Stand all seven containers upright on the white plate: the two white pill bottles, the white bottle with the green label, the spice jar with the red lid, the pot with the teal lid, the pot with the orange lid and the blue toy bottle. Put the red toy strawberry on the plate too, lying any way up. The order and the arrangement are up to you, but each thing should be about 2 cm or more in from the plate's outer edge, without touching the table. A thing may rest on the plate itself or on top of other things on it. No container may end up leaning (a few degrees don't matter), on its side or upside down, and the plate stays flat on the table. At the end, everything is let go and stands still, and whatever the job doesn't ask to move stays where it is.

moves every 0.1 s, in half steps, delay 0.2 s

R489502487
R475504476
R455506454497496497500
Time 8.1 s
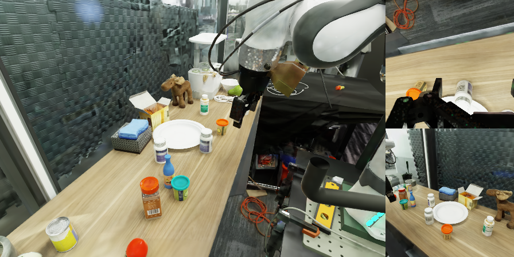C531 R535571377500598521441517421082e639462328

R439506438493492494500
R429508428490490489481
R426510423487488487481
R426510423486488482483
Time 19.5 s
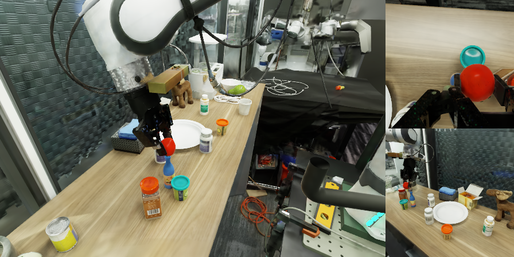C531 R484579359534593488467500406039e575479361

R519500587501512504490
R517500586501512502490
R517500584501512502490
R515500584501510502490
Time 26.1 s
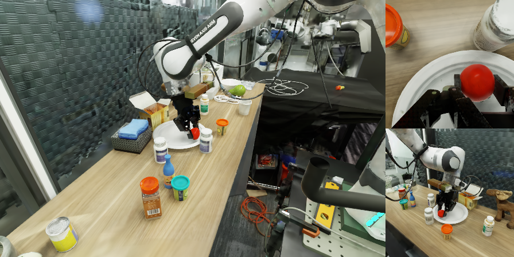C531 R499608415531593481448500415039e574490382

R493514504
R495508503
hold
R498496501
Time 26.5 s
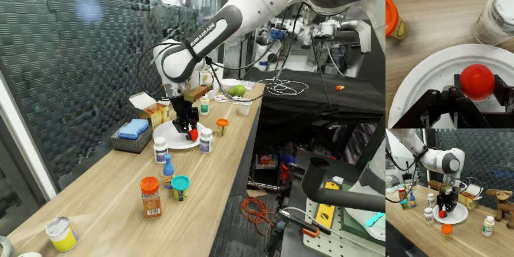C531 R498611416530594482448500415039e574490382

R498494501
R498494501
R500496500
hold
hold
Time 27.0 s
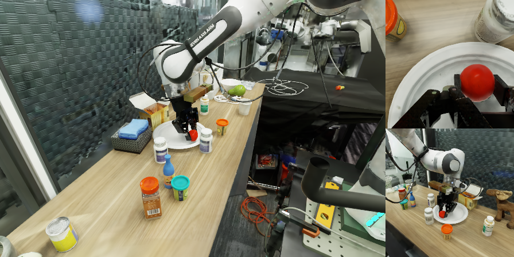C531 R498610416529594482448500415039e574490382

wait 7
R502498499500500500524
R502498499500500500524
R502498499500500500524
R502498499500500500518
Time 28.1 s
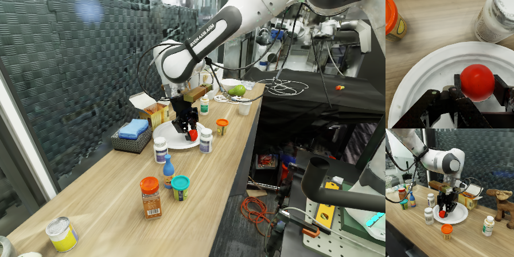C531 R498610416529594482448500415049e574490382

R502498499500500500509
hold
hold
hold
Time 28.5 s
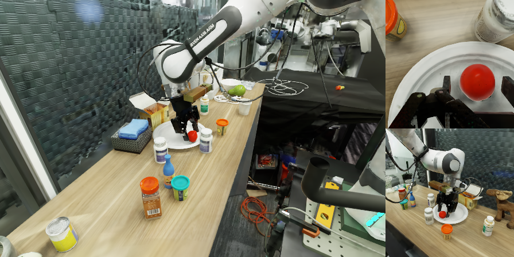C531 R498610416529594482448500415063e574490382

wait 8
R498484500
R498468500
R500444500
R502424500
R509414504
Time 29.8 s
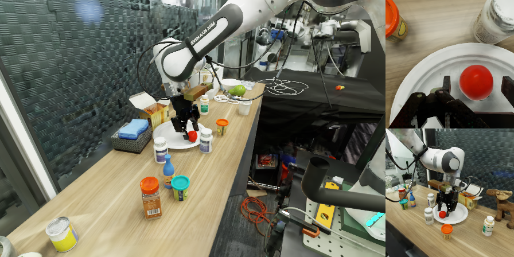C531 R498607416529594482448500414063e575488381

R517410508
R532424514500502508500
R547438519503502515500
R564466523505500522500
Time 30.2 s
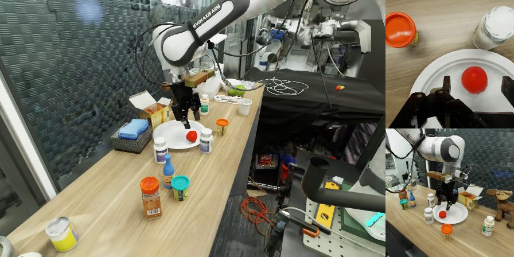C531 R501593418529595485447502415063e581482378

R574486526510498527500
R578504527511498531517
R581514523513496532517
R577516522512496529516
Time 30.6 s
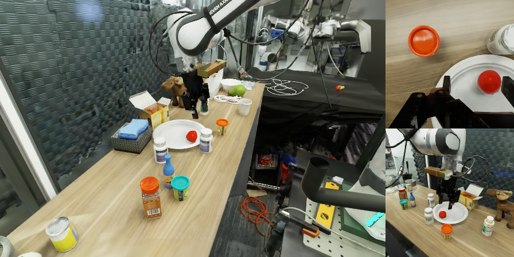C531 R510591424519598491447502415069e590474374

R567514520510498527506
R555510519509498525500
R532504514506498520500
R524502512505498515500
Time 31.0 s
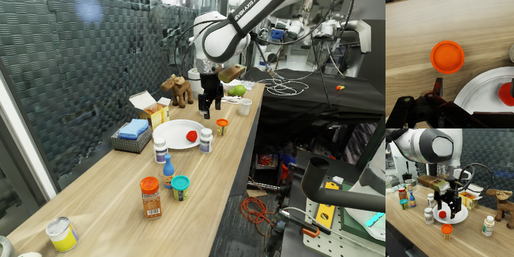C531 R520594426510599496447501415080e598469370

R516500512503496513500
R513500515504496511500
R512500517502498511500
R510500519502498511500
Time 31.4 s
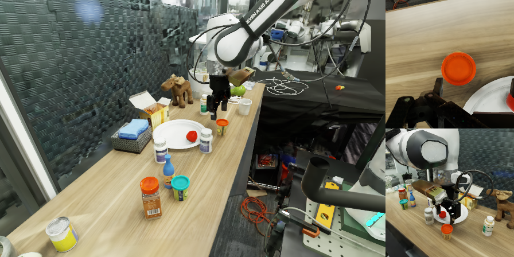C531 R525595427506600498447501415080e601467368

R510498519502498511500
R508498518502498511500
R506498518502498511500
R501496515502498509500
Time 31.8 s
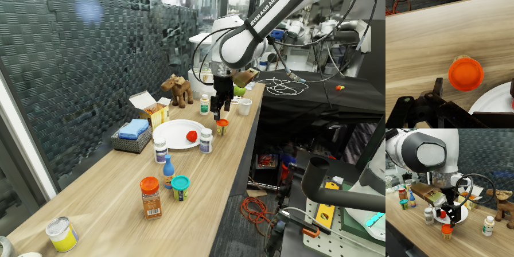C531 R528596428505600499447501415080e603466367

R495494513502498509500
R491494512500496508500
R491494512500496508500
R491494512500498508500
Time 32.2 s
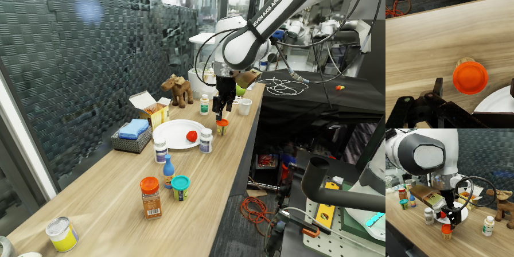C531 R529596429503600499447501415080e603466367

R493494511
R496496507
R497498503
hold
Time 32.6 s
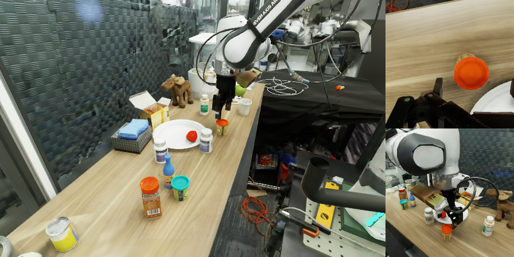C531 R528595430500600499447500415080e604465366

hold
hold
R500518498
R500530498
R500540498
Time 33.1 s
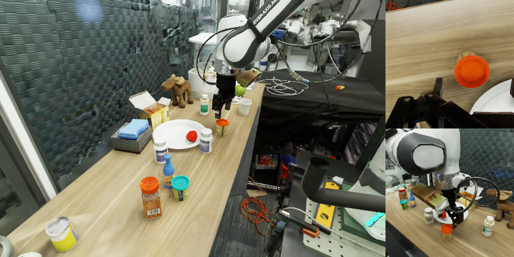C531 R528596430500600499448499415080e603466367

R500536500
R497536503
R497534505
R495532505
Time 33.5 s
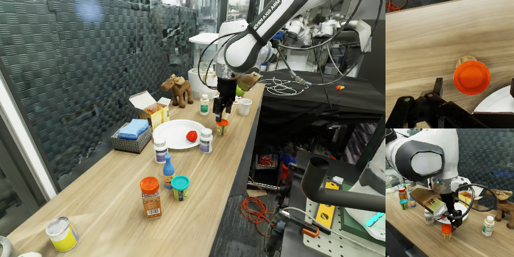C531 R529599429499600499448499415080e603466368

R495532505
R495532505
R496532507
R496528507
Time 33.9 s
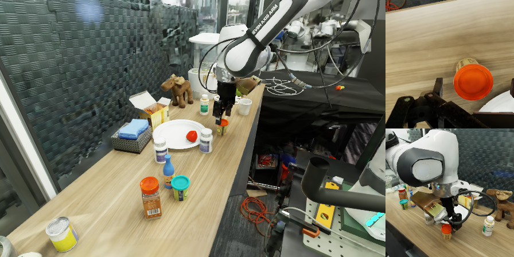C531 R528603429499600499447498415080e601467369

R496522507
R497516505
R497512505
R497510505
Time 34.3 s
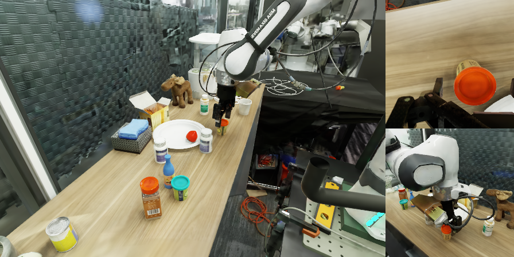C531 R528604429499600498447498415080e601468370

R497510505
R495508505
R495504505
R493500504
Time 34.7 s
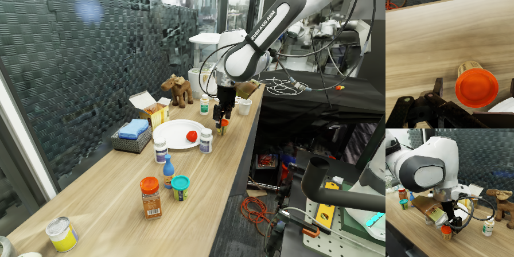C531 R529606430500600499448499414080e600468371

R495498503500500498460
R496498499500500498460
R499498498500500498460
R501500496499500498460
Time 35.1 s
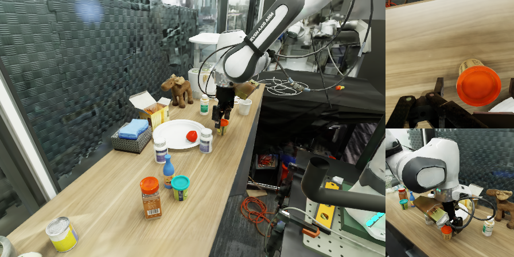C531 R528606430500600500448500415064e600469372

R503500497498500500460
R505500497498500500460
R505500497498500500460
R505500497498500500460
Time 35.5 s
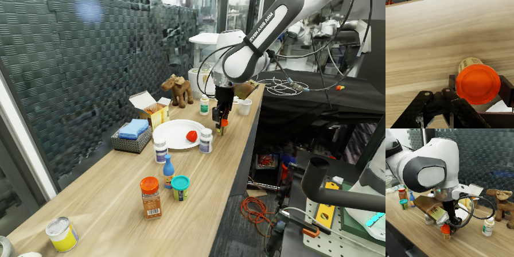C531 R527606430500600500448500415051e599469372

R505500497
R505500497
R505500497
R505500497
R505500497
R505500497
R503500497
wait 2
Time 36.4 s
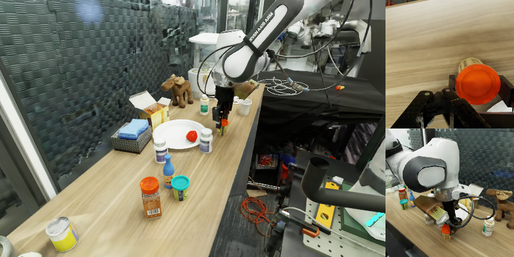C531 R528606430500600500447500415051e599469372

hold
R502482499
R502466499
R494440499
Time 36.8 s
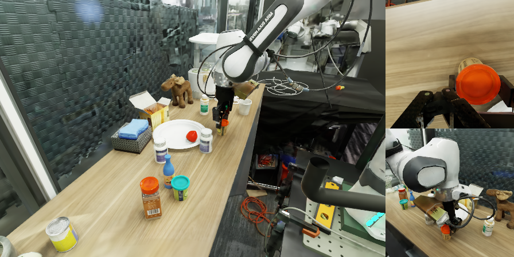C531 R528606430501600499448499415051e600468371

R486416499
R468402495503498503490
R454398487503496503490
R437410479503492503490
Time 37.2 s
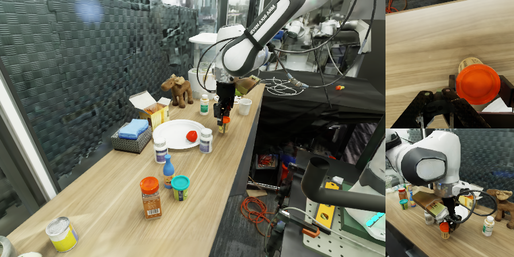C531 R528599429502600498448499415051e602467368

R426424474503488503490
R417442470503486503490
R411454469503486503490
R406466470503486503490
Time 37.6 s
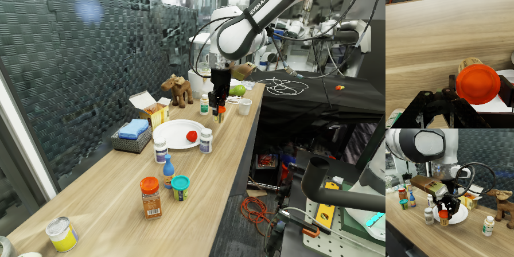C531 R520588425502600498452499412051e603465364

R402476471501486502490
R398486472502484500490
R397492476502484500490
R394498477504484501490
